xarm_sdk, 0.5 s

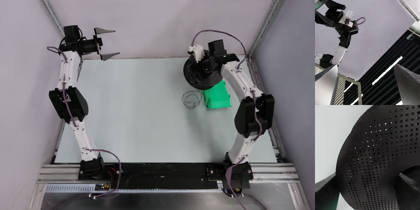R 436 -176 202, 48 47 -74, 72 -70 3, 77. L 492 212 375, 32 -94 -12, 62 11 78, 88. Camera -183 -6 965, 51 4 -86, 0 -100 -4
right.set_servo_cartesian([436.3, -175.7, 201.6, 178.0, -42.0, 47.3])
right.set_gripper_position(746)
left.set_servo_cartesian([491.8, 212.3, 374.6, 99.1, 37.8, 24.3])
left.set_gripper_position(850)

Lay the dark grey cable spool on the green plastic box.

right.set_servo_cartesian([374.3, -256.9, 150.9, 180.4, -19.5, 54.5])
right.set_gripper_position(355)
left.set_servo_cartesian([491.0, 214.3, 375.3, 98.7, 37.5, 23.9])
